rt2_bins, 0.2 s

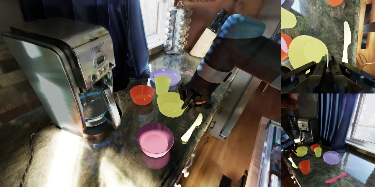R 373 134 90, 25 -1 -97, -97 0 -25, 3. Camera 251 516 429, 54 -59 -60, -74 -67 -1

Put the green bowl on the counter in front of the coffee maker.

0 128 128 120 128 128 128 255
